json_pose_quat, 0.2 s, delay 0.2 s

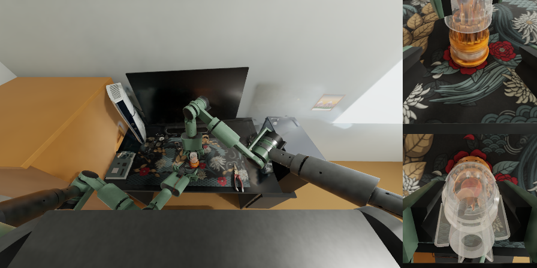R 483 50 87, 0 1 -100, 3 -100 -1, 42. L 429 72 62, 78 -36 -51, -42 -91 0, 73. Base. Head 0 49. Camera 106 -1 740, 64 1 -76, 0 -100 -1
{"right": {"position": [0.483, 0.050, 0.087], "rotation": [0.003, -1.000, -0.017, 0.002], "gripper": 0.042}, "left": {"position": [0.429, 0.072, 0.062], "rotation": [0.107, 0.848, -0.185, 0.485], "gripper": 0.073}, "base": [0.000, 0.000, 0.000], "head": [-0.001, 0.849]}

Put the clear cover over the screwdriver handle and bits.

{"right": {"position": [0.483, 0.050, 0.073], "gripper": 0.035}, "left": {"rotation": [0.107, 0.849, -0.184, 0.484], "gripper": 0.075}, "base": [0.000, 0.000, -0.001], "head": [0.000, 0.848]}
